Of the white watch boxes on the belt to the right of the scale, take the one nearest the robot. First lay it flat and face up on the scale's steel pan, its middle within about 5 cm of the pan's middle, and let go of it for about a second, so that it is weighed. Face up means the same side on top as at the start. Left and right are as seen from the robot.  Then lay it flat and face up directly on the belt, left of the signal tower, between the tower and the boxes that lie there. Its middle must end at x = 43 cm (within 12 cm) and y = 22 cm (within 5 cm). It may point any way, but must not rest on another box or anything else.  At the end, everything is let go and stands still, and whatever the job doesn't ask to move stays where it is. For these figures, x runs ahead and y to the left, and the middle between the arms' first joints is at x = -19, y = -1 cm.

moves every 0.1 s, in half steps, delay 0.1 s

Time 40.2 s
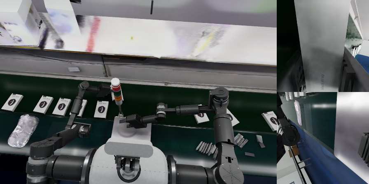C557 R478777360416554507554584494080e619706359 L452812450582555519553416512023e391776349

L506512497500500500540
L504504500500500500540
L502500500500500500540
L500500500500500500527
L500500500500500500510
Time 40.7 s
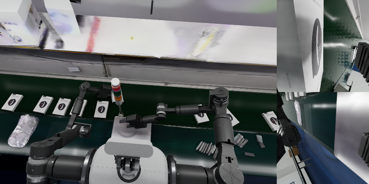C557 R478777360416554507554584494080e619706359 L453814450582554519553416512073e391776349

hold
hold
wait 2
L492504499
L484506497
L480506496
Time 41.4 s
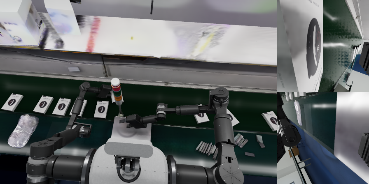C557 R478777360416554507554584494080e619706359 L453814449582554519553416512079e391776349

L478502496
L477502494
L480502496
L478502496
L478502496
